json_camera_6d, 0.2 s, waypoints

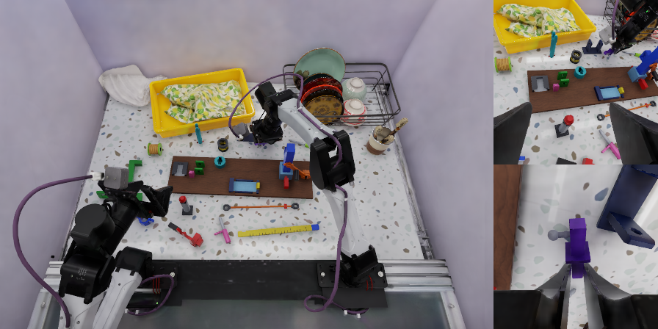R 81 -86 1113, -25 41 88, -28 -90 34, 13. L -237 53 780, 30 -73 61, 94 10 -34, 85. Camera 966, 1 -49 -87
{"right": {"position": [0.081, -0.086, 1.113], "rotation": [-0.927, 0.162, -0.339, -0.283, -0.896, 0.343], "gripper": 0.013}, "left": {"position": [-0.237, 0.053, 0.780], "rotation": [-0.183, -0.673, -0.717, 0.936, 0.104, -0.337], "gripper": 0.085}}

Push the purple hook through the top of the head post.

{"right": {"position": [0.058, -0.115, 1.054], "rotation": [-0.891, 0.087, -0.445, -0.232, -0.931, 0.282], "gripper": 0.000}, "left": {"position": [-0.232, 0.050, 0.790], "rotation": [-0.053, -0.665, -0.745, 0.944, 0.211, -0.255], "gripper": 0.085}}
